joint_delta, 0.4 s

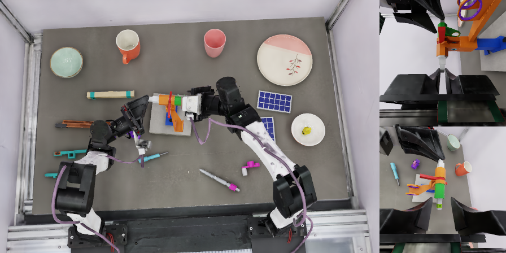R joints 25 99 77 -14 -38 -55, 406 -26 198, 31 84 -45, 89 -9 45, 50. L joints -11 105 38 69 52 89, 419 112 176, 46 -89 1, 0 -1 -100, 12. Camera -14 -11 1441, 26 -1 -97, -5 -100 0

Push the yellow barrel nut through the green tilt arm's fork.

R501494488487511496501 L500500500500500500488
